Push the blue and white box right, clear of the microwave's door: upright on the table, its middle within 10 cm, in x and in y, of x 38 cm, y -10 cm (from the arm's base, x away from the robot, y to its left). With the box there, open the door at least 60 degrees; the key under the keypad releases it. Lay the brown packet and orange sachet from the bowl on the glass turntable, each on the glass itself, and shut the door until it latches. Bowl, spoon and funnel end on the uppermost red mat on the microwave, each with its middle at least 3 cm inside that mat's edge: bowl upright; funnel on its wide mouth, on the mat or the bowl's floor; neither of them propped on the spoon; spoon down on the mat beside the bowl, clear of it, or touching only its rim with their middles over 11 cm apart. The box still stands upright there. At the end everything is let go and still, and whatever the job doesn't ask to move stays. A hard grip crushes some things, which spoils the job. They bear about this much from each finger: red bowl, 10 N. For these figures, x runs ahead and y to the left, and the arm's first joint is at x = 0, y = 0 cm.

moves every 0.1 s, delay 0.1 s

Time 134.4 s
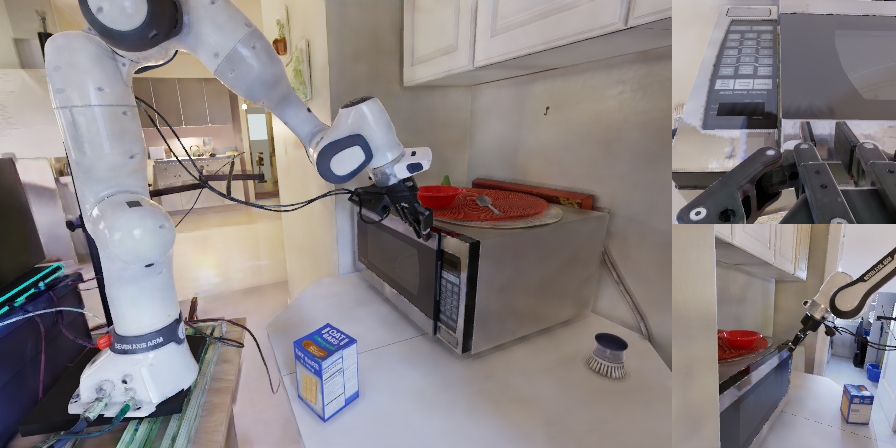C517 R551563439546587520461500592027e424457396

R482471493499500500540
R483471494499500501540
R483472495499500501538
R484472495499500501529
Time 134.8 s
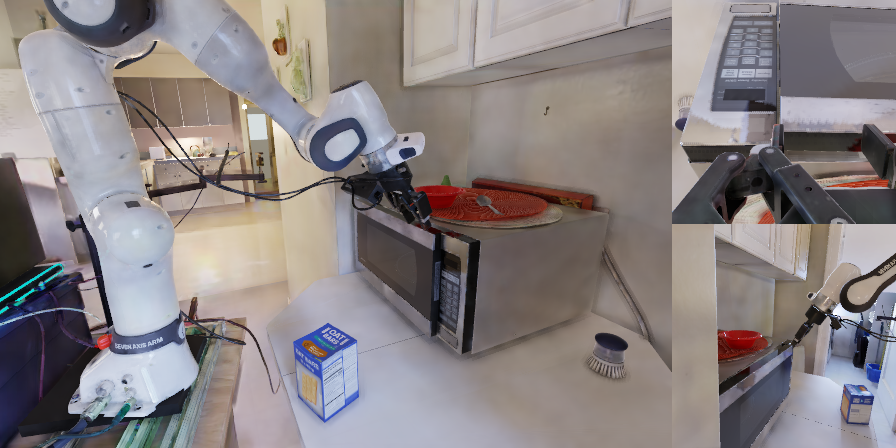C517 R548555438547586521460500592064e417456390

R484473495498500501519
R484473495498500501510
R484473494
R485473494
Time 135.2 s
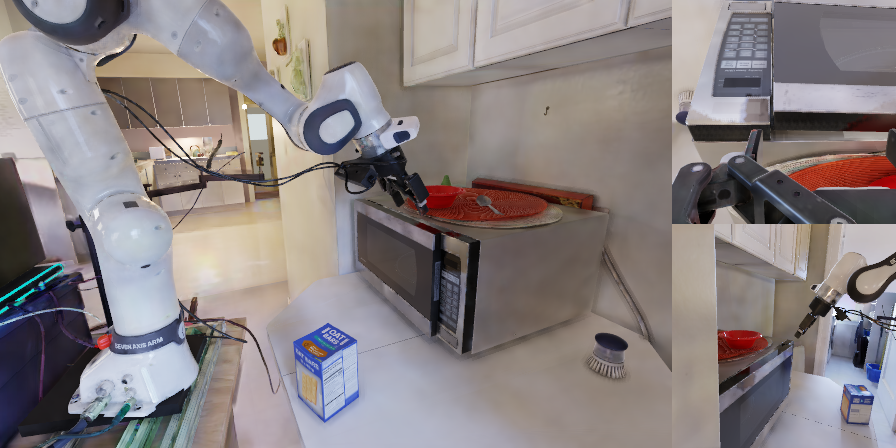C517 R544547438546586522460499591088e411456385

R489480493
R492488493
R496495494497502500500
R497500494497502500500
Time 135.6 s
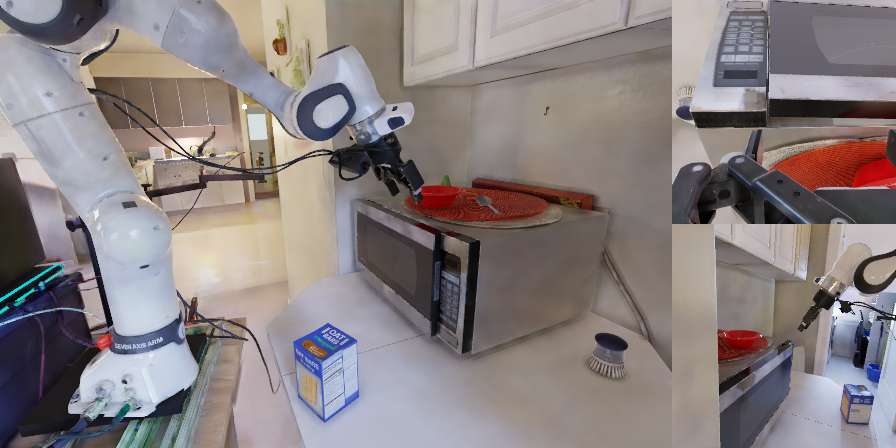C517 R542541438546586522459498591088e407456382

R498501495497502501500
R498501495497501500500
R499500495
R499499496
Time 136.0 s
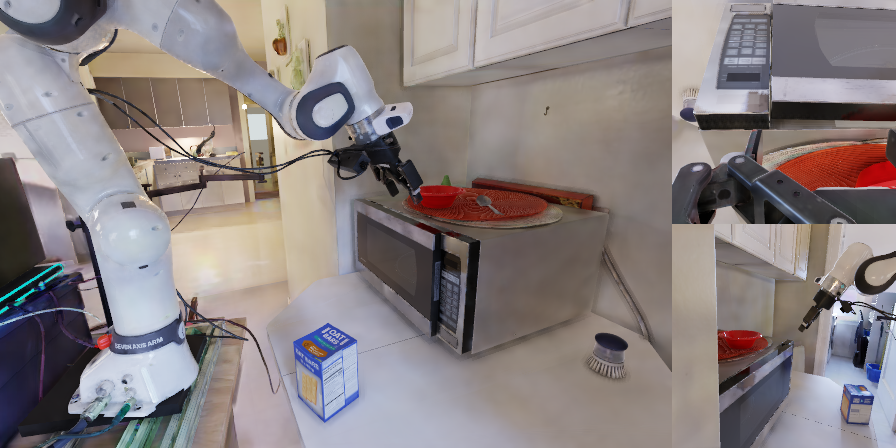C517 R541542437546586521460499592088e406456382

R499499498
hold
hold
hold
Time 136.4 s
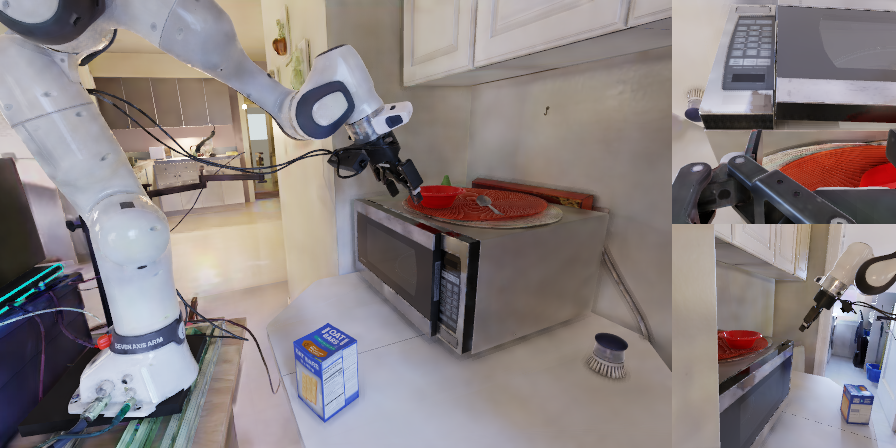C517 R541542436546586519460501592088e406456382

hold
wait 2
R502509499500500500460
R504517498501500499460
R507525498501500498460
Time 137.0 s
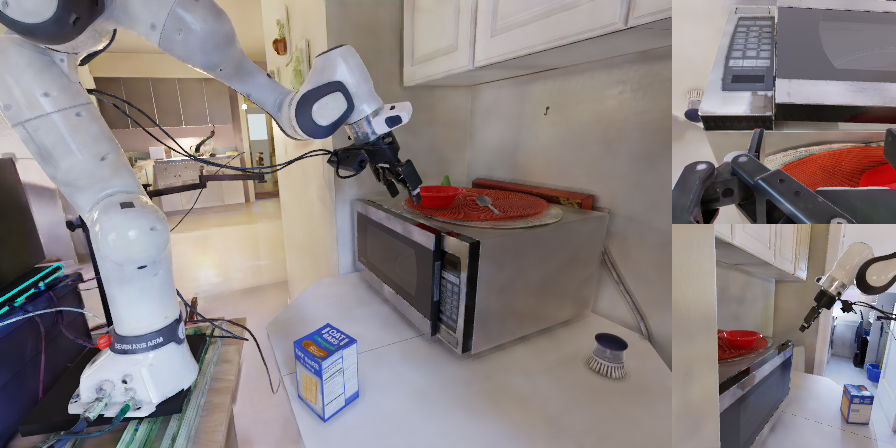C517 R541542436546587519460500592080e406456382

R511530497502500496460
R514533498502500495460
R515534498502499495460
R515533500502499496460
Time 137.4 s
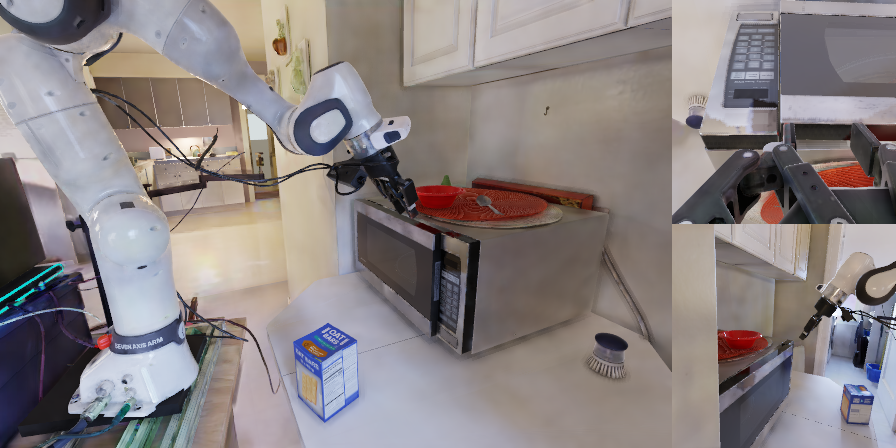C517 R541550434548586520462500592040e408456383

R516532501502498496465
R517530502502498495475
R518529501501499495485
R523525503501499495495
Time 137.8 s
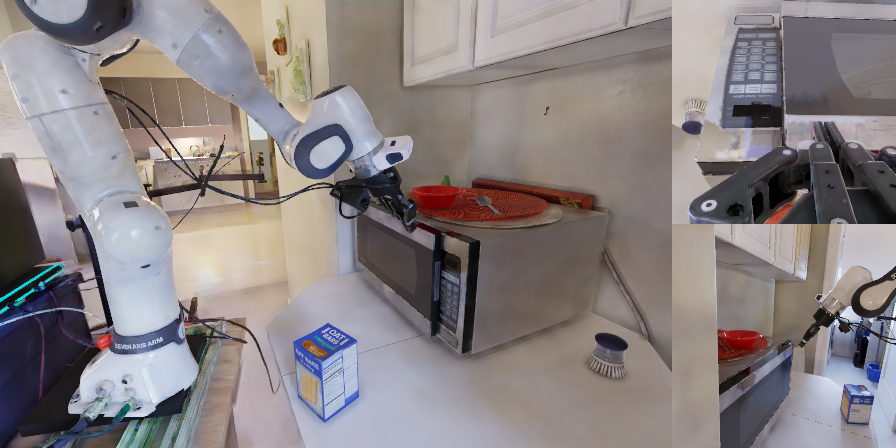C517 R543558434550584522461499592003e414456386

R527521505500499496500
R532514507499499496500
R535507508498499496500
R537502508497500496500
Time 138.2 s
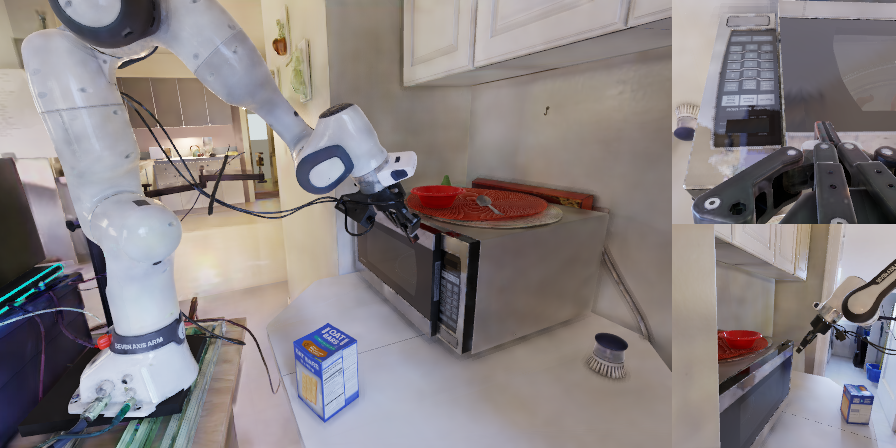C517 R546565435550583524461497592000e420456391

R535500506497500496500
R531500505497500496500
R526500503497499497500
R524500503497499497500
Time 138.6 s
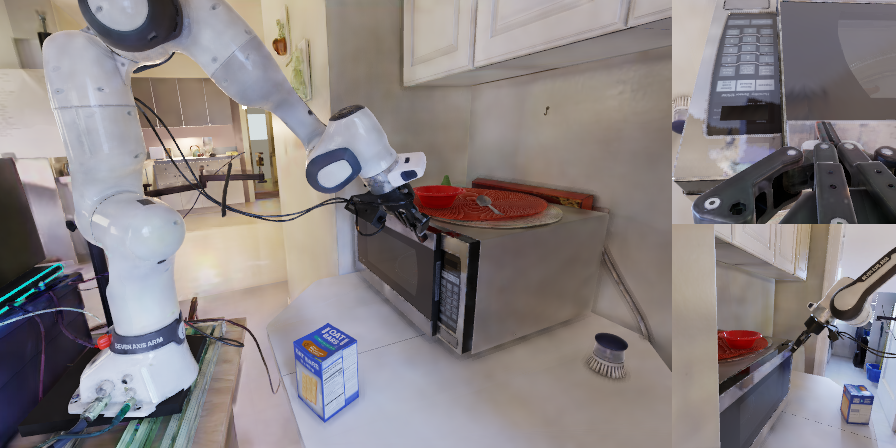C517 R551565438551583524461497592000e424457396

R525498504498499497500
R527497505498500497500
R529496506498500497500
R528496506497500496500
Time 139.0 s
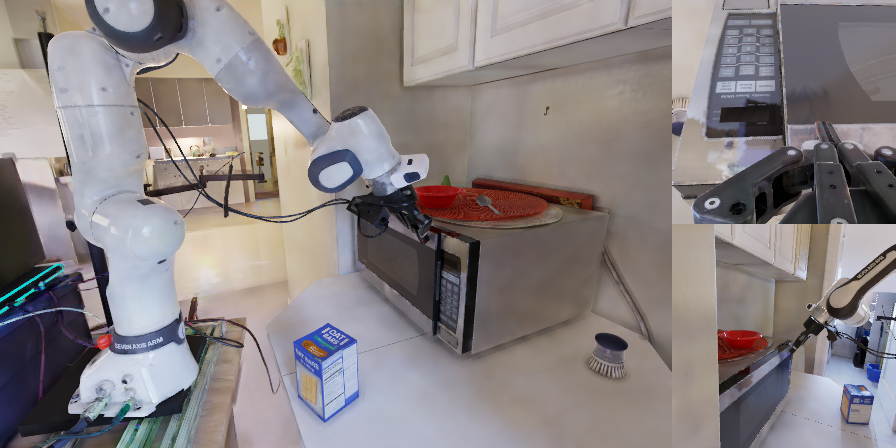C517 R552566438550583524461497592000e425458398

R527496506497500496500
R526496505497500496500
R524496505497500496500
R523496504497500496500
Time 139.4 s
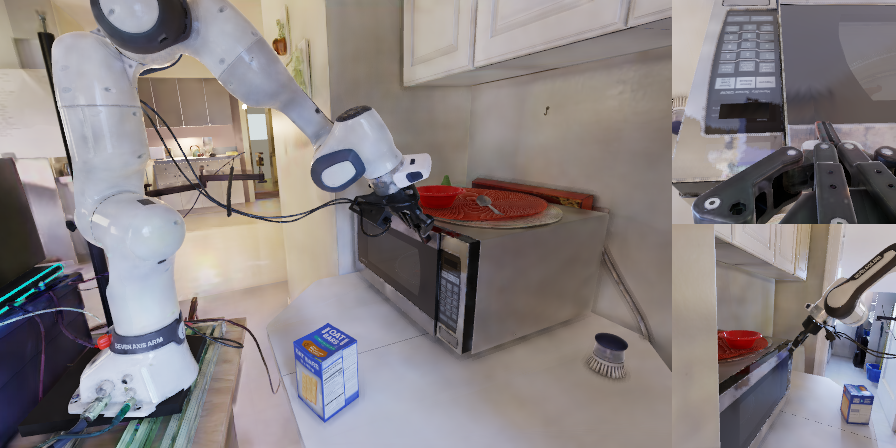C517 R553566438550583524461497592000e426458399

R522496504497500496500
R521496504498500496500
R520496503498500496500
R517496502498500497500
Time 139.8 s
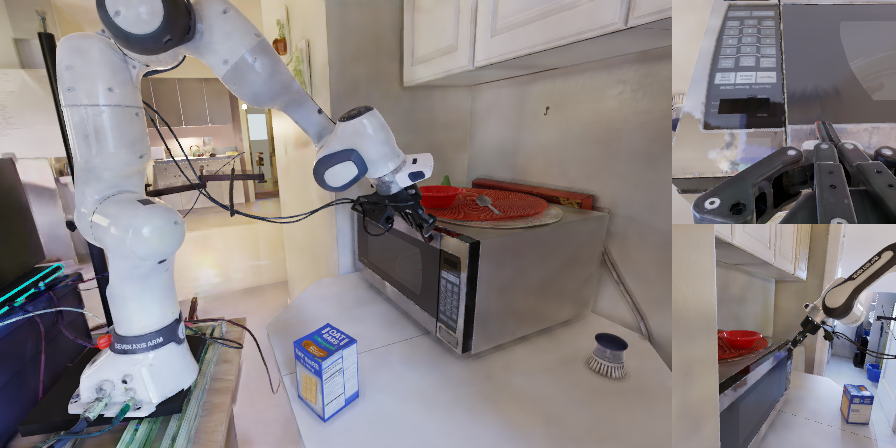C517 R555566438550583524461498592000e427458400

R517495502498500496500
R517494503498500496500
R517494503498500497500
R517494503498501497500
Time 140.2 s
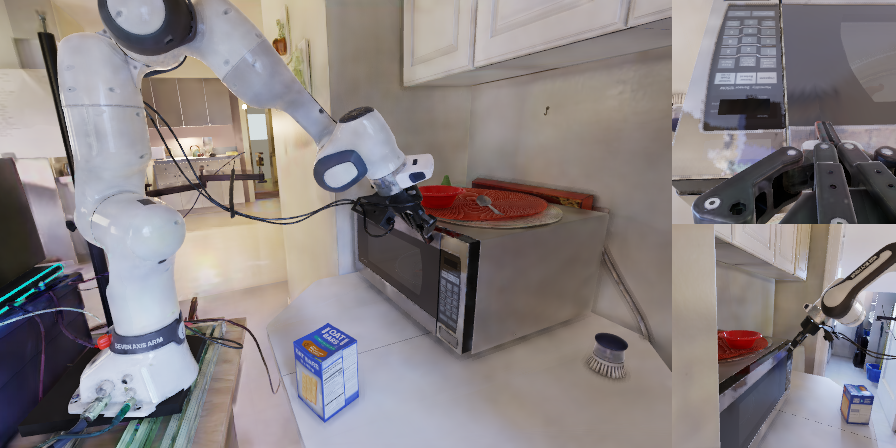C517 R555566438550583524460498592000e427458400

R517494503498501497500
R517494503498501497500
R517494503498501497500
R517494503498501497500
R517494503498501497500
R504488498498501497540
R491483493498501497540
R484479490499501496540
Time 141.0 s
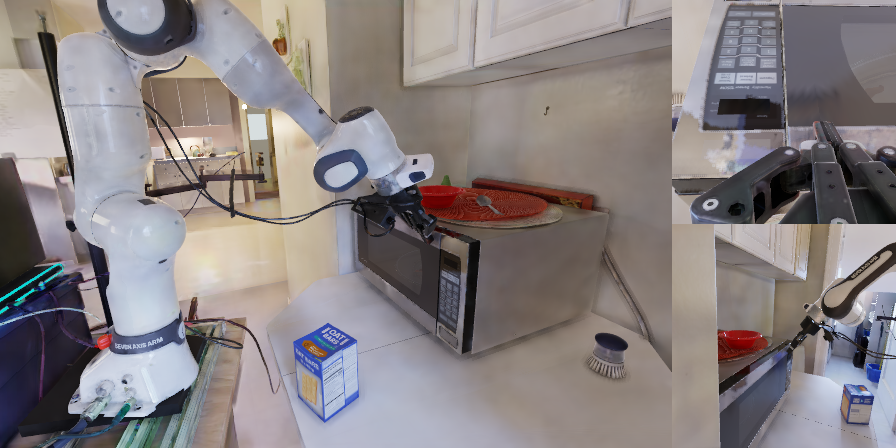C517 R555566439550584523459499591007e427458400

R481472489501502496540
R476470490503501497540
R471470493504501499540
R467473495504500501540
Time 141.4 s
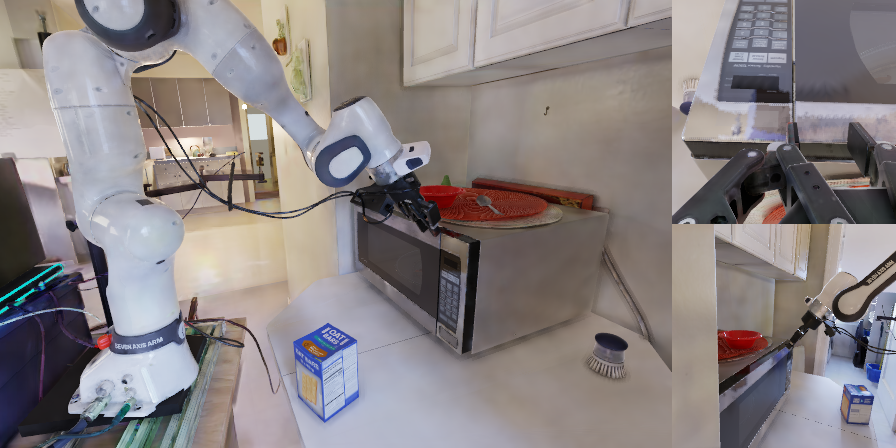C517 R555559437554582520460504592045e424457394

R464475497503500503538
R463476497502500503529
R463476496501500503519
R464477495501500503510
